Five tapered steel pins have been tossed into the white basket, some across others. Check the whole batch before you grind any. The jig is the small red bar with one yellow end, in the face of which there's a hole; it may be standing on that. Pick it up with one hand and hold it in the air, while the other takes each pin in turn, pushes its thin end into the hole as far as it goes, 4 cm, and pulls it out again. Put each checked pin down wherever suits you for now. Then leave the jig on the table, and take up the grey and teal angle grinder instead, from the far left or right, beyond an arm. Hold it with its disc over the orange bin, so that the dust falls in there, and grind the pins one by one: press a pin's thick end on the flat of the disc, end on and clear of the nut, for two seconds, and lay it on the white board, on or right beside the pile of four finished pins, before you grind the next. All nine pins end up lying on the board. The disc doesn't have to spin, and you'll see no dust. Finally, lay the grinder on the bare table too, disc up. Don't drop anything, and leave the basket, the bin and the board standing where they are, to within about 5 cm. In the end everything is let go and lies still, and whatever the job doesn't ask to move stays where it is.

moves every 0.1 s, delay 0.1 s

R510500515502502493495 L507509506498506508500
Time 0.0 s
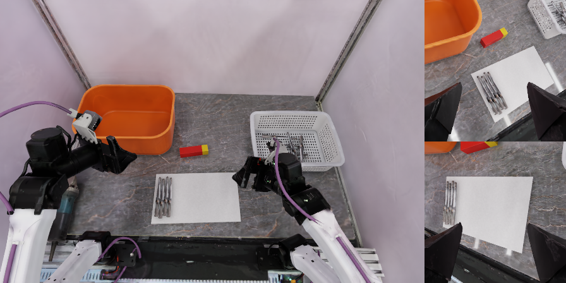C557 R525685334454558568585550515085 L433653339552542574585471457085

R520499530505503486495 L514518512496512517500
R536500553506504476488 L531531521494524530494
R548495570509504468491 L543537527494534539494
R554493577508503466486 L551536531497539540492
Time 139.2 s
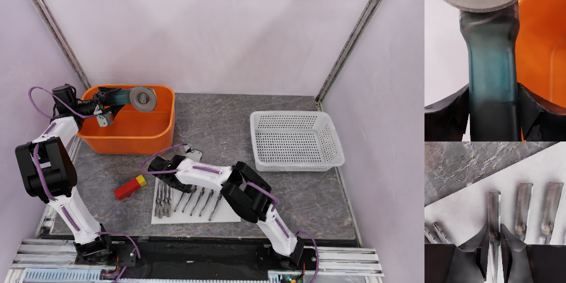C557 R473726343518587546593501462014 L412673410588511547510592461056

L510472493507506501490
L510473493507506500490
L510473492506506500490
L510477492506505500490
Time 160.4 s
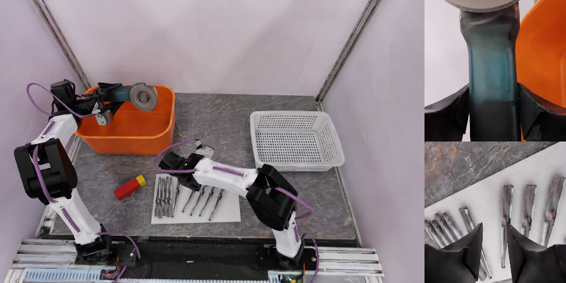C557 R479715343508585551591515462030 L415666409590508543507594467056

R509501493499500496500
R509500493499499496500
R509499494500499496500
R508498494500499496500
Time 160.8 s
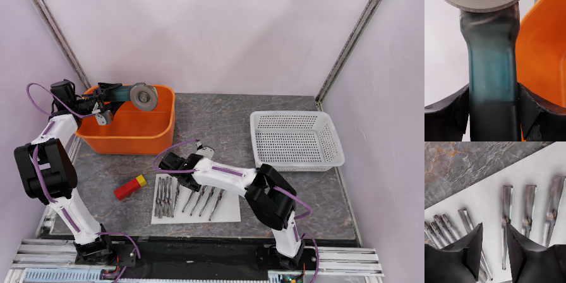C557 R479716343509586551591515460030 L415666409590508543507594467056

R508498494500499497500
R507498495
R505498496
R501495498
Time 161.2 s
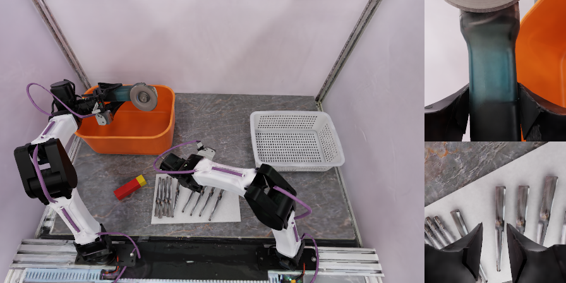C557 R482717342512586550591511460030 L415666409590508543507594467056

R498493500
R497493500
R497494500
R498496500
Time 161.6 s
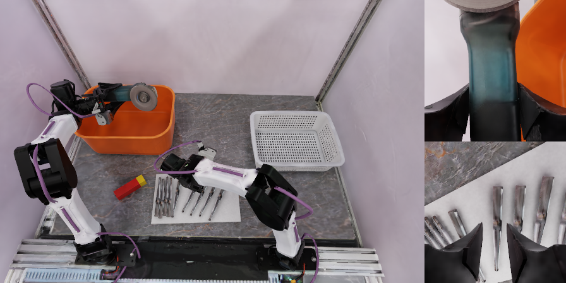C557 R482716342512585551591511460030 L415666409590508543507594467056

R498499500
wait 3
R500511499498501497500
R501520498496502495500
R501528498496502493500
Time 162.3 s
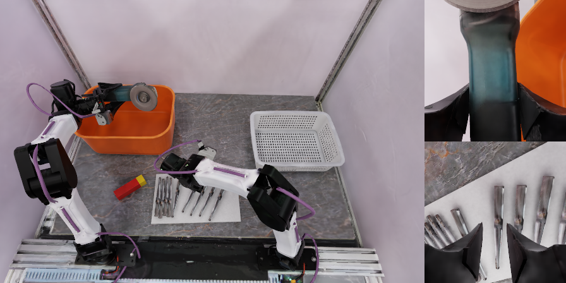C557 R482716342511585551591512460030 L415666409590508543507594467056

R500534499495502492500
R498530501496501493500
R496522502497501495500
R496513503
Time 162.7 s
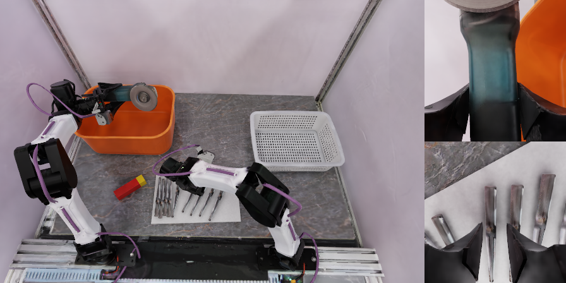C557 R483724341518587547591503459030 L415666409590508543507594467056

R496508503
R497506503
R497506502
R498506502
R498506502
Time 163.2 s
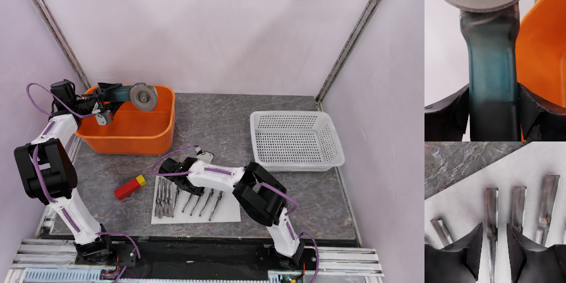C557 R482725341518587546591502459030 L415666409590508543507594467056

R498506502
R499504501
hold
hold
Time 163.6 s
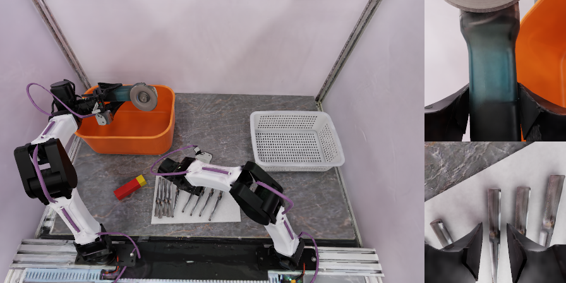C557 R482726341520587546591501459030 L415666409590508543507594467056

hold
R501501500500500500470
R501501500500500500470
R500501500500500500481
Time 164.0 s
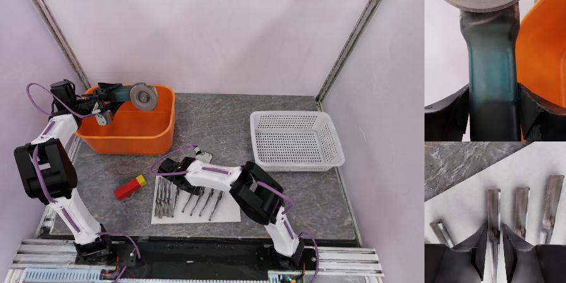C557 R482726341520587546591501459016 L415666409590508543507594467056

R500501500500500500487
R500501500500500500487
R500501500500500500487
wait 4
R498487499501500505490
R496472499502500509490
R482450504502502521490
R468428509501504533490
